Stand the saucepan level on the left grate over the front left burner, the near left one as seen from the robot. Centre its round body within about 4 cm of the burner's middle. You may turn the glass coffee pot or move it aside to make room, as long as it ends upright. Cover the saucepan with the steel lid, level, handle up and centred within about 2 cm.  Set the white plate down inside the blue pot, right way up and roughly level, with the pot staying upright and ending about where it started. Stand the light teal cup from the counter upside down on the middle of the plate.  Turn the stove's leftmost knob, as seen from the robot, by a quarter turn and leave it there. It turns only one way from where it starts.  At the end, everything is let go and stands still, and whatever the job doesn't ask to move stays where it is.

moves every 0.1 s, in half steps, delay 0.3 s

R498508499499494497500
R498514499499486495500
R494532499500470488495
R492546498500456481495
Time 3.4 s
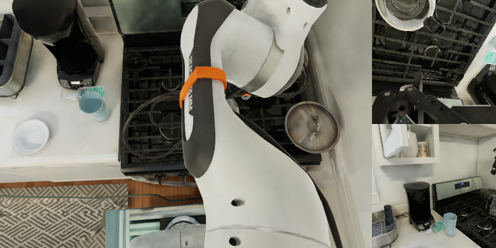C571 R515644338471594518409478464088e507571210

R492562498498442476490
R491572499498434471495
R492578502499428469491
R491580504500426468495
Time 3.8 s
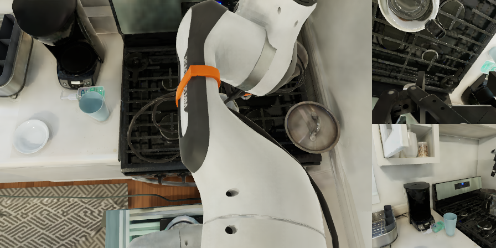C571 R513649338474596512416483449082e507570213

R491584504500426468493
R491586504499426469500
R492600505500432472494
R495610504501438475500
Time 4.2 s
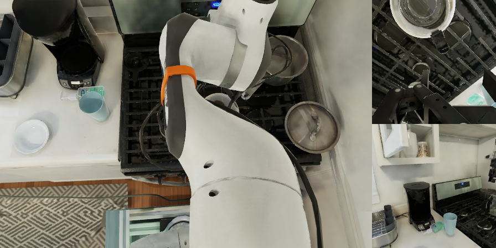C571 R511661337485599503437493422072e507569218

R498602503501454482500
R501586503503470488500
R504552505502482492500
R506522506503490495500
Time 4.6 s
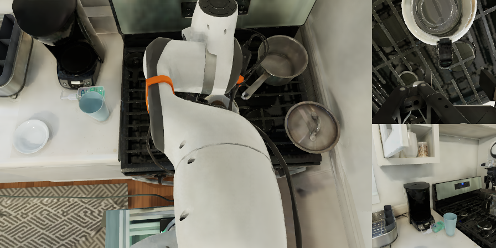C571 R509677337497600499463498407066e506569224

R503504506504494498500
R503496506504496498500
R503494506504496498500
R504494505
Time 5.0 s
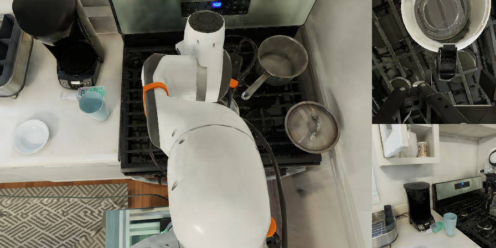C571 R509684337500600498469498405066e505569228

R502496504
R501496503
hold
hold
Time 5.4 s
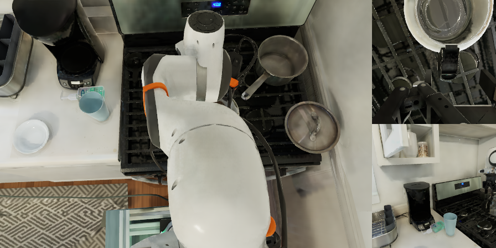C571 R509683337500600499470499405066e505569228

hold
hold
hold
hold
hold
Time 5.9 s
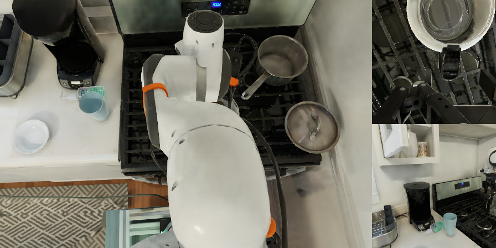C571 R510683338501600500470500404066e505569228

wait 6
R503524502500504500500
R507546504500510500500
R506564506500510500500
R508576507500510500500
R506560510499508502500
R504540509499508502500
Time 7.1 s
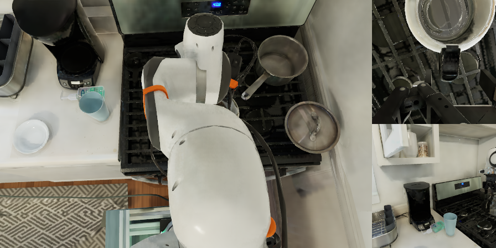C571 R510685337501600501470501405066e505569229

R500520512499506502500
R500508512501506503500
R498506511501506503500
R498506511501506503500
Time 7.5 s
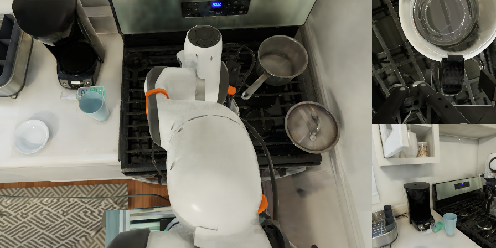C571 R510693337502600500469501405066e504569233

R499506509
R502506508
R503504506
R501500505
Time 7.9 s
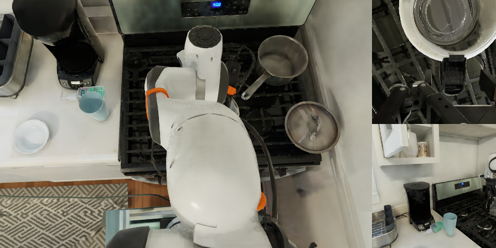C571 R510693337500600501468501405066e504569233

R501498505
hold
hold
hold
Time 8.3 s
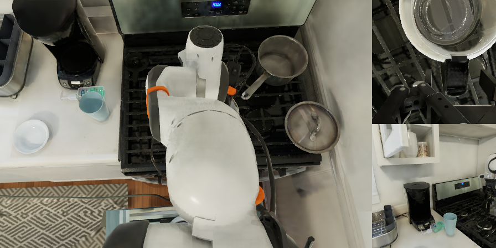C571 R510694338500600501467501406066e503569234

hold
R498500496
R498500496
R498500496
R498500496
R498500496
R498500496
R498500496
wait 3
R499500497500500500460
R499500497500500500460
R501498498500500500460
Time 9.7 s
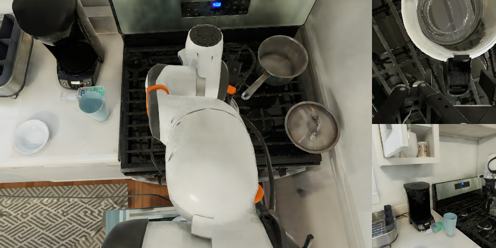C571 R510694339500600501466501406066e503569235

R501498498500500500460
R501498498500500500460
R501498498500500500466
R500498500500500500471
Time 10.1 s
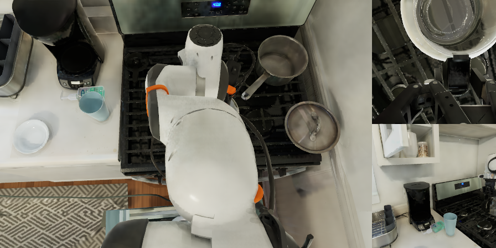C571 R510694338500600500466500406034e503569235

R501498498500500500471
R500498500500500500471
hold
hold
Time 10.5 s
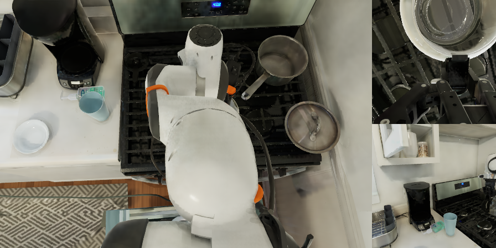C571 R510694338500600500466500406029e503569235

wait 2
R504498500500508500490
R508498502500516500490
R517496507500530500490
R524496510500540500490
R531494514500548500490
R536492517500550500490
R540492519500552500490
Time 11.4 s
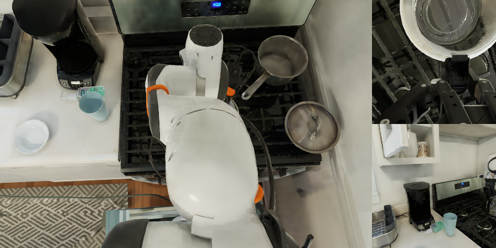C571 R511694338500600500458500409029e503569235

R542494523501552498490
R545496522501552498490
R546498520501552498490
R542500520500546500490
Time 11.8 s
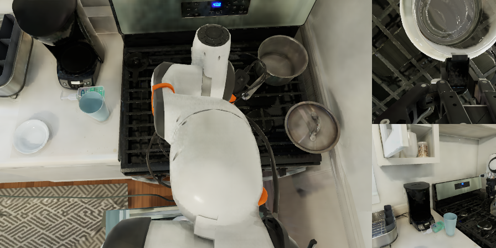C571 R515694338500600500437500423029e504569235

R539502521500538500490
R528502519500524500490
R521500519501514498490
R515500518501508498490
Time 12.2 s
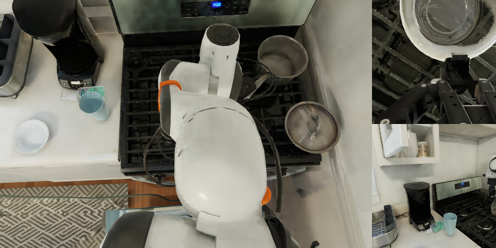C571 R519694338500600500420500441029e504569236

R513500517
R513500517
R513500517
R512500514
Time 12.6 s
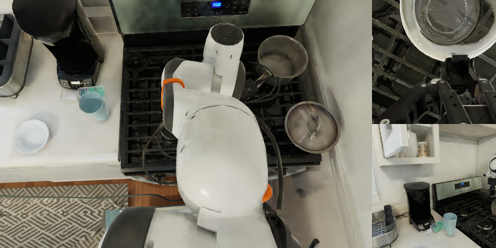C571 R521694339500600500415500447029e504569237

R509500512
R505500508
R502498504
hold
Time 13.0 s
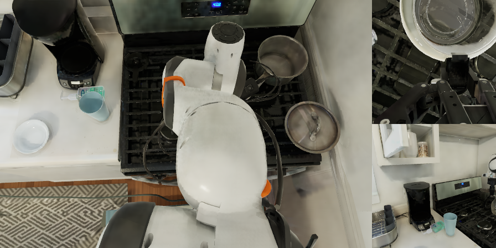C571 R522694340500600500415500448029e503569238

hold
hold
hold
R498500499500498500529
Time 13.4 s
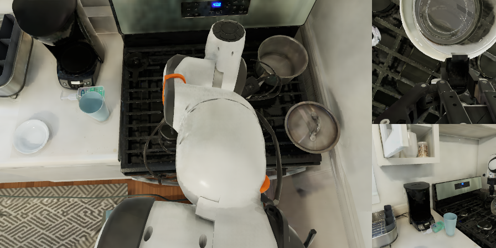C571 R523694341501600500414501448029e503569239

R498500499500498500529
R498500499500498500529
R498502496500498500521
R497504494499498502513
R497504494
